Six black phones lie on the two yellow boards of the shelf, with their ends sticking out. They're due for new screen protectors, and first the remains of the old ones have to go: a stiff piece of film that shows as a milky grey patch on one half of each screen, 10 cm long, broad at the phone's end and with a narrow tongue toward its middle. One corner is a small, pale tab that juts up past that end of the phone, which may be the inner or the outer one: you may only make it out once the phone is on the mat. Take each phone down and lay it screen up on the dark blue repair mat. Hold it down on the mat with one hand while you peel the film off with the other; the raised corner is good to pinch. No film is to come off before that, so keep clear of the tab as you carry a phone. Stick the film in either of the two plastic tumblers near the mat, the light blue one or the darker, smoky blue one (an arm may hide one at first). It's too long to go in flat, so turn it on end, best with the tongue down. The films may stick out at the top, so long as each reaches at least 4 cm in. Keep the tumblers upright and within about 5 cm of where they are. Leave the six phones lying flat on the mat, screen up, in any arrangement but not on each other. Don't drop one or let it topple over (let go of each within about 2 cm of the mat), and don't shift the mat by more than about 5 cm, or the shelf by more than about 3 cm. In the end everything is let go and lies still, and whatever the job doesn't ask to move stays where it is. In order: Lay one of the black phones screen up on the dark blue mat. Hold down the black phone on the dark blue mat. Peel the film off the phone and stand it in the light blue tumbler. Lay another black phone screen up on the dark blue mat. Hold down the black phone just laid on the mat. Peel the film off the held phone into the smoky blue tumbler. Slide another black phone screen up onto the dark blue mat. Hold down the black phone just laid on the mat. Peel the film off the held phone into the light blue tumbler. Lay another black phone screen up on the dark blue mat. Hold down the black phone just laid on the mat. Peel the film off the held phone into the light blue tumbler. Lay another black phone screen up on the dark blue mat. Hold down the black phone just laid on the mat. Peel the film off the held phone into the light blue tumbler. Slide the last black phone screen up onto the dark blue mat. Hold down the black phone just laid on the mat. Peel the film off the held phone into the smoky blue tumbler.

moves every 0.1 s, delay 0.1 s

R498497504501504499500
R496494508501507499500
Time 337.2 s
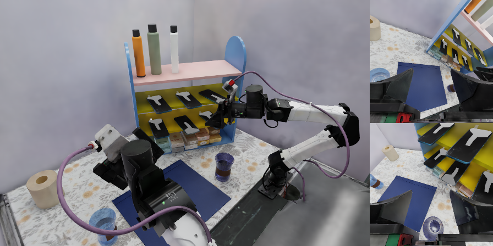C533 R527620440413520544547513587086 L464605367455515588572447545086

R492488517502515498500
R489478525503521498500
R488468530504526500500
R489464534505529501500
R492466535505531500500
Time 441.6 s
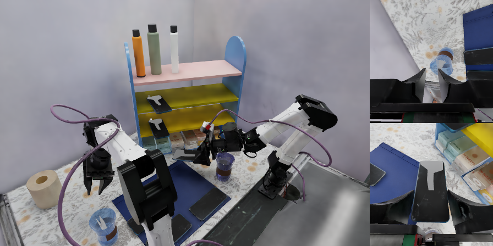C533 R512663434409531529529496596074 L426645370461592503586535538026

R443466469500479515490 L476511518508494485500
R443466467500478516490 L484515514507494483500
R444466467500478516490 L490513511507494483500
R444466467500477516490 L495512508508493483500
R444467466500477516490 L498512505509493483500
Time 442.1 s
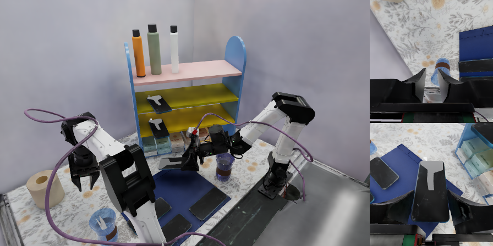C533 R497667426405531508509500600074 L416650377475597508586518548026

R447467466500477515490 L501511503508493483500
R448469466500477515490 L503512502509493482500
R448471465500476514490 L505512502509492482500
R451472466500477514490 L507512500509493482500
R452475465500477513490 L508512499510492482500
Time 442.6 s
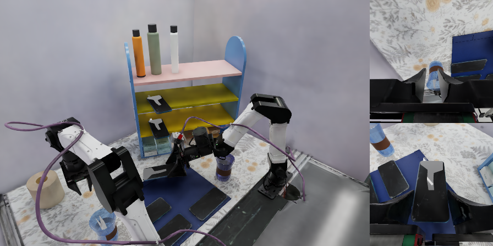C533 R481669418405528485485503599074 L414655378492599515582498557026

R453477464500476512490 L509511499510492482500
R455477465500477512490 L510511498510492483500
R457483466500476511490 L513514496510492481500
R462490466500476510490 L517518494510492479500
R469491470500480509490 L515516496509493481500
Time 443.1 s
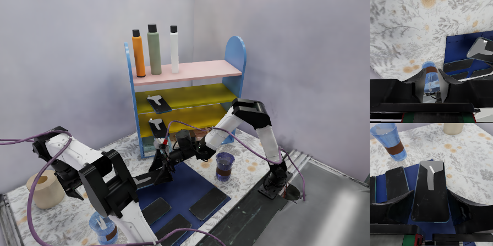C533 R466672409410523463463504593074 L416659376507597524574478563026

R476497474500482507490 L514515496510493482500
R482497477500484507490 L513514498511493483500
R482495480500485508490 L514514497511493483500
R486490484500488508490 L510509499509495488500
R489488487500490508490 L508506500509495490500
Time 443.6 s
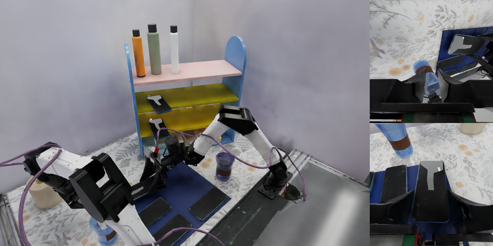C533 R459681404418523448447506585074 L420666372524591533561459568026

R490485489500492509490 L508505501509496490500
R488484490500493510490 L510506500509495489500
R488484491501494510490 L508505499508495490500
R488484492501494510490 L508505499508496491500
R489485492500494509490 L507503500507496492500
